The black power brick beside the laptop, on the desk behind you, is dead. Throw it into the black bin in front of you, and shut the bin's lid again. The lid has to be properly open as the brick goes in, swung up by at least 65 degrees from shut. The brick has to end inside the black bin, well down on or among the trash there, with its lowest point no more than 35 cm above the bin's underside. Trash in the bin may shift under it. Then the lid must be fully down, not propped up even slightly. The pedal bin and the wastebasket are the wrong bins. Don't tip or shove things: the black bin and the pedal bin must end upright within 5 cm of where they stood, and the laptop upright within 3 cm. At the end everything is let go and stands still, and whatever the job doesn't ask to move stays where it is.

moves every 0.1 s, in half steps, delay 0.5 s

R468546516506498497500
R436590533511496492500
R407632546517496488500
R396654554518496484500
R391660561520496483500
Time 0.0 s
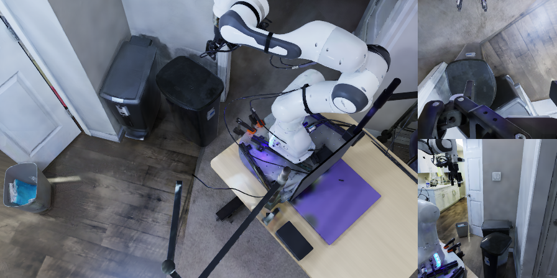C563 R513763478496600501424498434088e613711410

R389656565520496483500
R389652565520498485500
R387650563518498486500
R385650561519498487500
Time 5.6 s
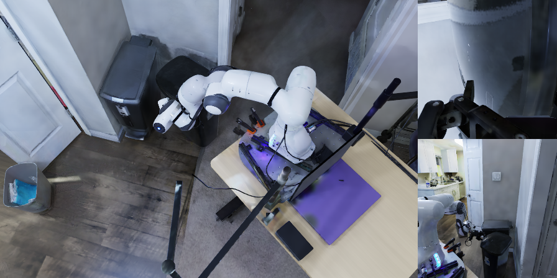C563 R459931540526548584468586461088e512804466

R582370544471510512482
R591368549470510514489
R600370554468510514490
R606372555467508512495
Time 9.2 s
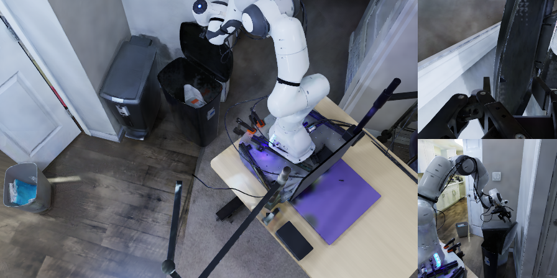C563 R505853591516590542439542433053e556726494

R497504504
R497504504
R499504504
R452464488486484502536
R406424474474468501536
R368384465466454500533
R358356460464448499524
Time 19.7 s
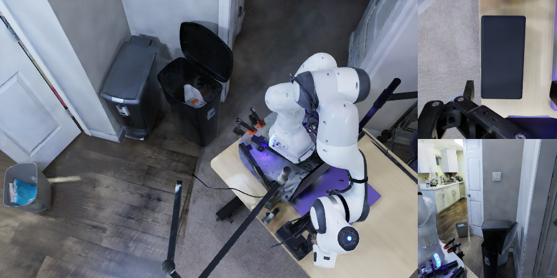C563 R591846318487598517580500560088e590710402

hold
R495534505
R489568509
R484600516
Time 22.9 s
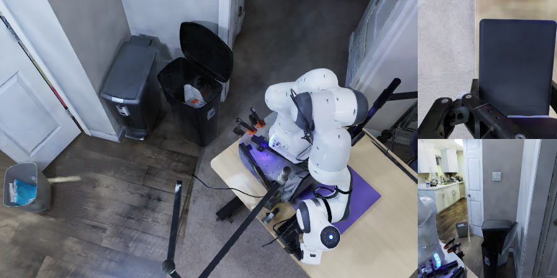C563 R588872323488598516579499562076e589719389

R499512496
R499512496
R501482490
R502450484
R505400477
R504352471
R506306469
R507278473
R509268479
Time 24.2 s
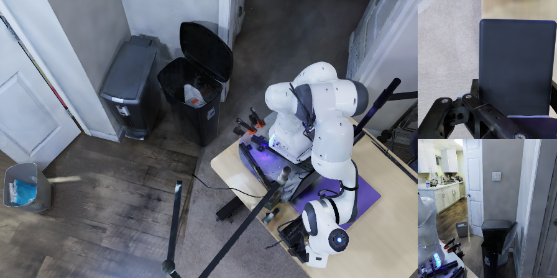C563 R588857318486598516579501561076e589714396

R494284489497502490490
R485286490494504487490
R477286491490506485490
R463288495488508485490
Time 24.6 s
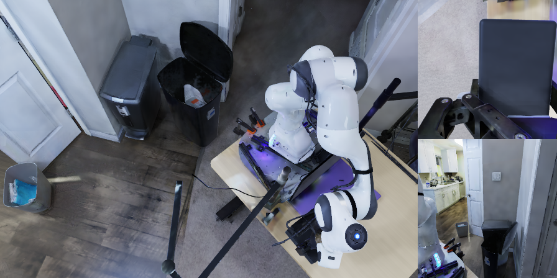C563 R589826314485598515580503559076e588706410

R453288498486510484490
R433298509486514484490
R415308515486516484490
R389336531488522485490
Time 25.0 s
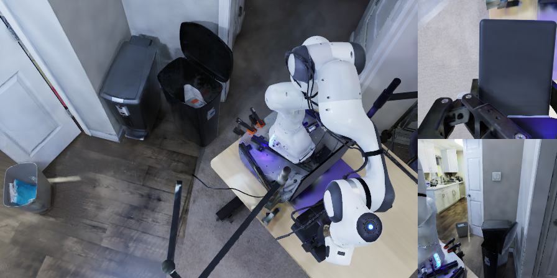C563 R588797312488599512582503557076e587702420

R370360543488526487490
R352394556493528491490
R343420563495530493490
R340438571497532492490
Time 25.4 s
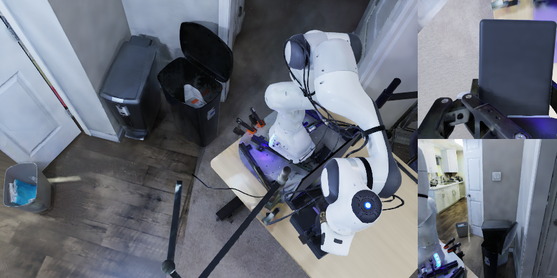C563 R579769312494600505587503550076e585700428

R340448573497532494490
R343454583497532496490
R346456589497532496490
R350458600498534498490
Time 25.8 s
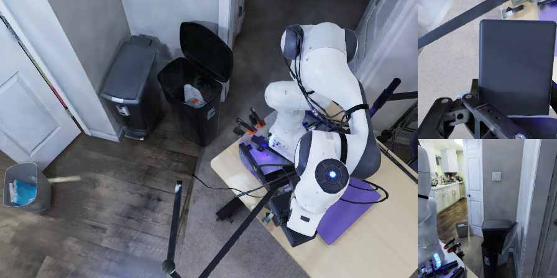C563 R558751318497600501594502535076e582700434

R351460608498534498490
R356464620500536500490
R361466627500536500490
R368470634500536502490
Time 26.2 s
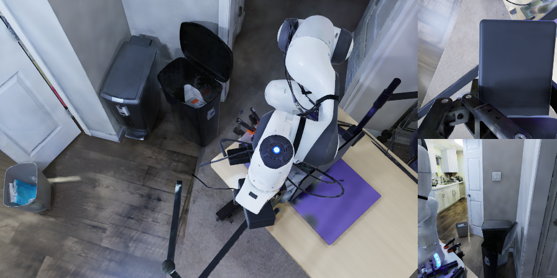C563 R532747329499600500599501515076e580700437

R373474638500536502490
R375476639500536502490
R377476639500536500490
R416476596498524500490
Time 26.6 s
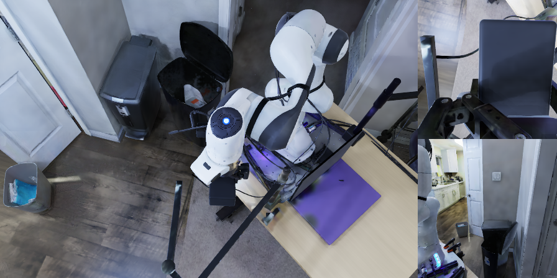C563 R508746345501600500600499494076e578700440

R452474553500512502490
R483474510
R497474490
R498474488
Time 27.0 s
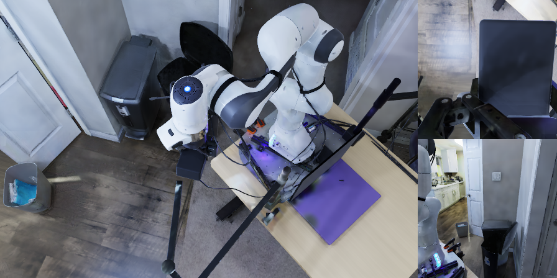C563 R488746366501600500596499472076e576700443

R497474492
R497476494
R498482498
R498490502
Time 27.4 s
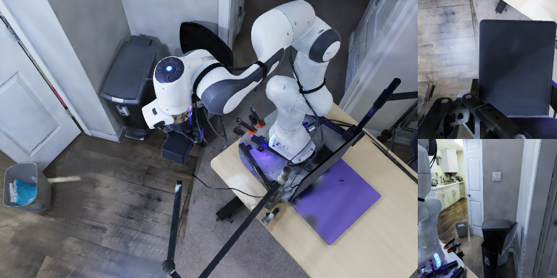C563 R480746377501600499593499463076e576700444

R496498503
R499502504
R499504504
R499504504
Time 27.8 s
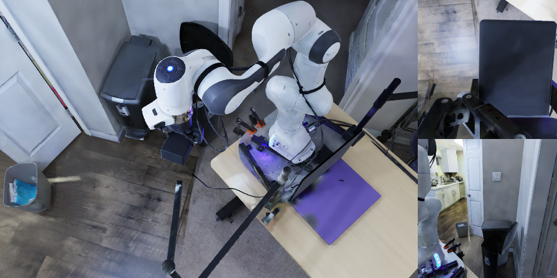C563 R480743375500600500593500464076e575700443

R499502504
R499502504
hold
hold
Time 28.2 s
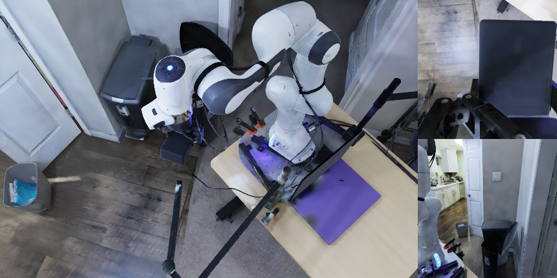C563 R480742375500600500594500465076e575700443

hold
hold
hold
R498504502e502500502
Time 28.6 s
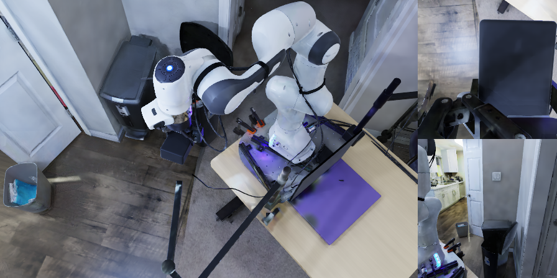C563 R479742376500600500594500465076e575700443

R489508509500504502490e502500502
R475516521503512504490e500500498
R456526536503520506490e499500494
R438538550505530507490e499500490
R422548567508540511490e496500486
R410558580510546513490e494502483
R404566597510552515490e489502481
R398574614512558515490e486502482
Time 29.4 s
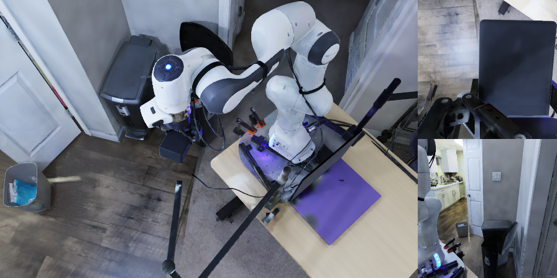C563 R478743378500600501593501463076e575700442

R397582636512562515490e480504484
R399590654512564515490e474506487
R404596674514566516490e471506492
R414602691514568516490e467508496
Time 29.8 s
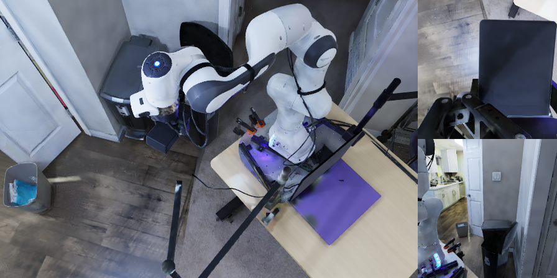C563 R467749389496600506585506449076e574700441

R428608705514570514490e462510503
R443614715512570515490e459510511
R459620727510572515490e458512522
R478624735510572515490e458512532
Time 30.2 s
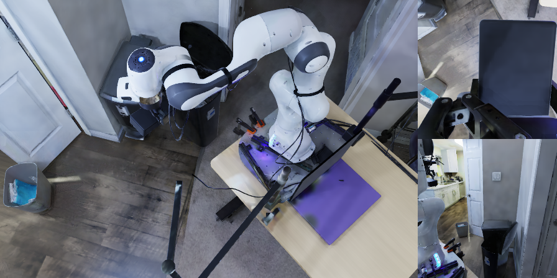C563 R451760411493599515567515427076e570701439

R499626738508570513490e460514546
R518626734506568513490e463514555
R538626729504568516490e470514562
R557626720502566516490e477514568
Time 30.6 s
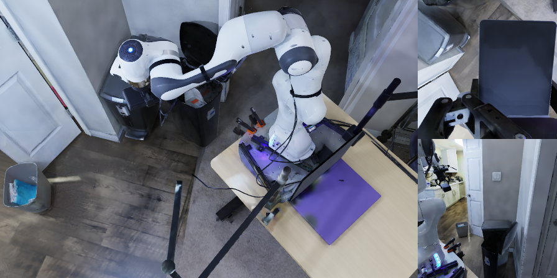C563 R440776444494597524538525411076e564703439

R573622702502564514490e485514571
R582614679500560514490e493514571
R587606658498558516490e501514570
R591598639498556516490e509512567
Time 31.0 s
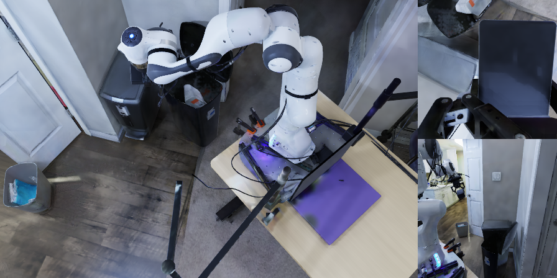C563 R439794481499595530506530405076e557705445

R594590621496552517490e516510564
R592582603496548517490e520510560
R586572584496544517490e525508553
R577562567498540516490e526506547
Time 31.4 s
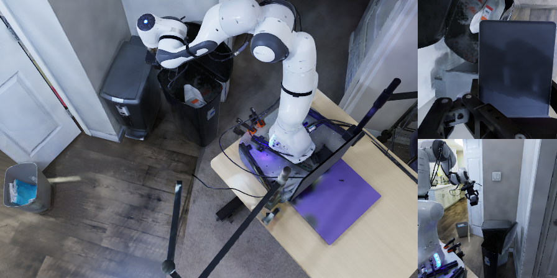C563 R450813516504595531476531408076e553708456

R567552550498534514490e527504539
R555540535498530512490e526502529
R541528521498524512490e523500521
R527518507499518510490e517496510
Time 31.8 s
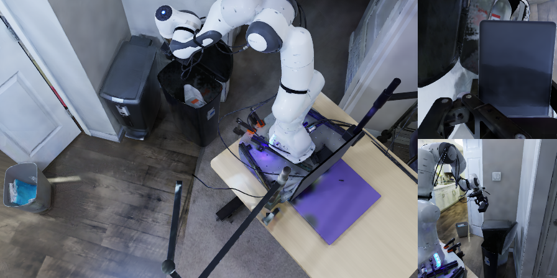C563 R465827538506596528452527416076e553711467

R513508494501512508490e514494502
R504502487501508506490
R500498484501506506490
R500498486501506506490
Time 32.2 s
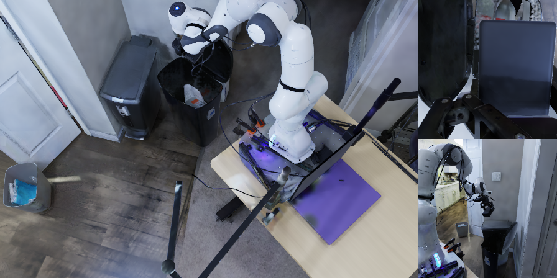C563 R476836548506597525439523424076e556712474

R504498487501506506490
R505498489501506504490
R507498491501506504490
R507496493
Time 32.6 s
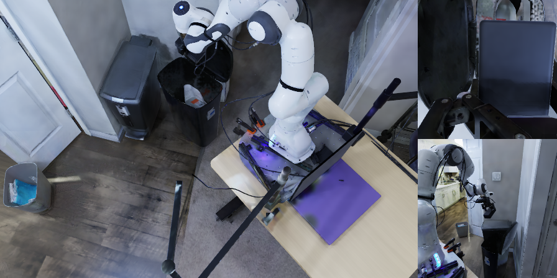C563 R478837550505597524436522426076e557713476

R505494493
R505492495
R504490497
R502492498
